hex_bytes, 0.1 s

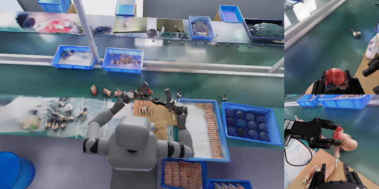R 139 1245 647, -71 46 53, 70 41 58, 40. L 96 1224 724, 72 48 50, 54 6 -84, 46. Camera 1328, 2 87 49, 100 -2 0

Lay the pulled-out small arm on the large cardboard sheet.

7FD80082280080080071E7F58007EA800800800FE9
